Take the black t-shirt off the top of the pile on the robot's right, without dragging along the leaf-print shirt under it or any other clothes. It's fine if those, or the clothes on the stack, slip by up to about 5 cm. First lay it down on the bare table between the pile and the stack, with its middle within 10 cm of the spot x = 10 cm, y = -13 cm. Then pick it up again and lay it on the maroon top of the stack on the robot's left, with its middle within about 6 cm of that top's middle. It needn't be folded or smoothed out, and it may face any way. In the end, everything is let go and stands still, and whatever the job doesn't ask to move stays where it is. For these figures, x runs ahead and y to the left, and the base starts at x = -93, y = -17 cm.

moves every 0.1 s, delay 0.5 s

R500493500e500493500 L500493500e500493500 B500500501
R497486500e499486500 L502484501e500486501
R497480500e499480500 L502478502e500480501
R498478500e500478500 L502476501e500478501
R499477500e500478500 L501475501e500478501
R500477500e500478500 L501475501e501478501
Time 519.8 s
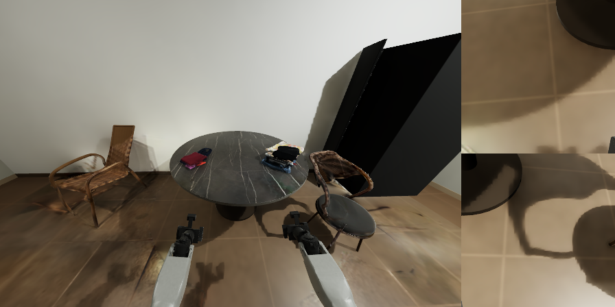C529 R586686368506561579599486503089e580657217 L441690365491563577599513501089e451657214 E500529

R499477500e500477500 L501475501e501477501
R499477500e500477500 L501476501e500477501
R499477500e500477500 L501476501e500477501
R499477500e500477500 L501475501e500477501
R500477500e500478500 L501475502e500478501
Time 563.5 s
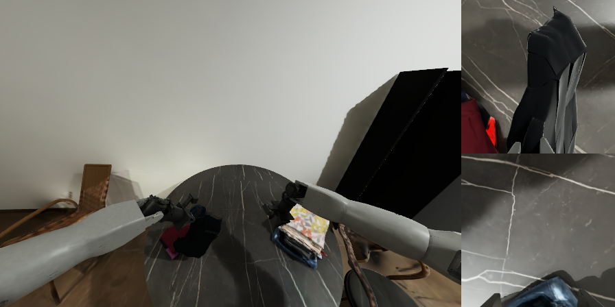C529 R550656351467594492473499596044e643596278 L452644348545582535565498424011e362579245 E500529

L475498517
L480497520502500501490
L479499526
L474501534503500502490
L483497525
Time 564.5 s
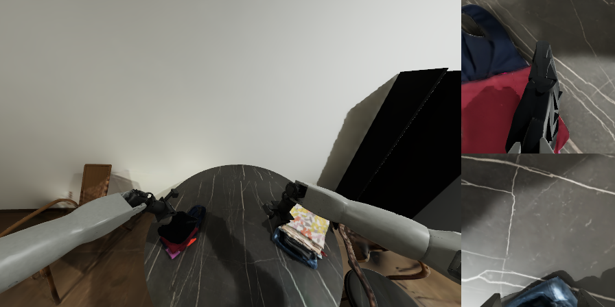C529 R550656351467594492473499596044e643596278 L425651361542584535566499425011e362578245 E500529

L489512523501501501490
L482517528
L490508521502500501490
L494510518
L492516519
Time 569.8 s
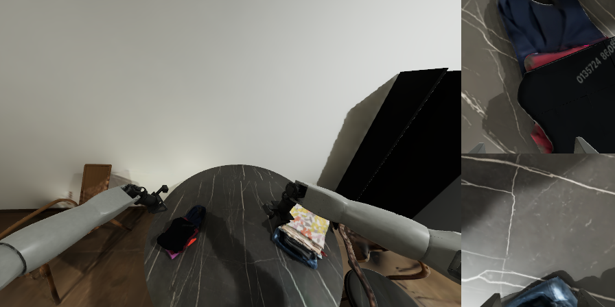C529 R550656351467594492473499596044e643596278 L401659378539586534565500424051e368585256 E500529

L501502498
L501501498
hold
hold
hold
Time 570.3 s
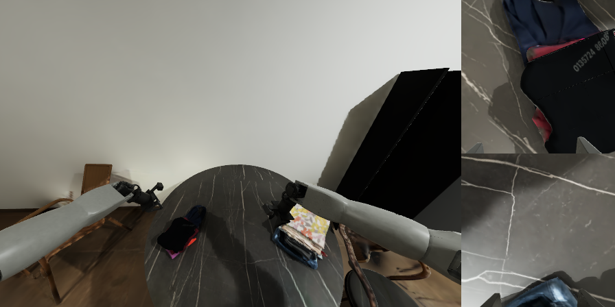C529 R550656351467594492473499596044e643596278 L398655375538586534565501424052e365582252 E500529

hold
hold
hold
hold
hold
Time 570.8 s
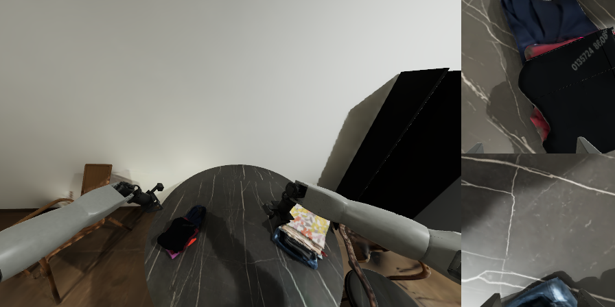C529 R550656351467594492473499596044e643596278 L398656375538586533565500424052e365582252 E500529

hold
hold
hold
hold
hold
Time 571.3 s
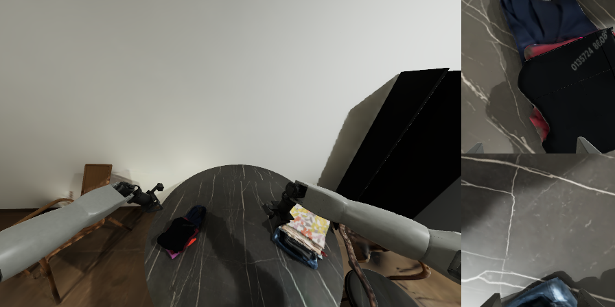C529 R550656351467594492473499596044e643596278 L398656375538586533565500424052e365582252 E500529

done
